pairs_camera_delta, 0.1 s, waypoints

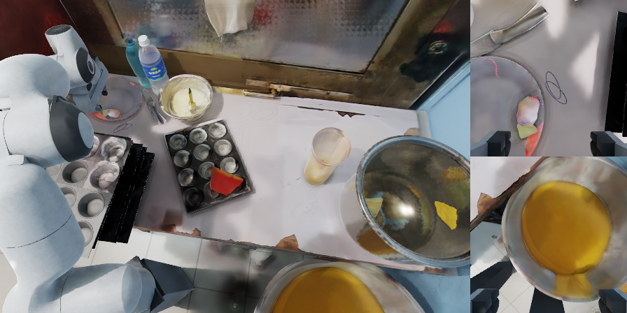R 205 428 518, 1 43 90, 63 70 -34, 78. L -500 -212 998, 1 53 85, -3 85 -53, 64. Camera 966, 0 -42 -91

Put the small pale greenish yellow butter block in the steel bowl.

L: position x=-25 y=-3 z=+34 rotation rx=-0.2 ry=-0.6 rz=+1.2 grip=+1
